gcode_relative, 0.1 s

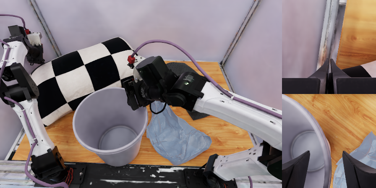R 221 4 252, 55 55 -62, 64 -76 -11, 56. L 552 561 132, 65 17 -74, 16 -98 -9, 0. Camera -124 -25 712, 62 1 -78, 3 -100 1

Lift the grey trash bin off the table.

T1 G91 G1 X0.0 Y0.0 Z0.0 A0.0 B0.0 C0.0 S56.6
T2 G91 G1 X-0.9 Y0.0 Z0.5 A-0.1 B0.1 C-0.1 S0.0
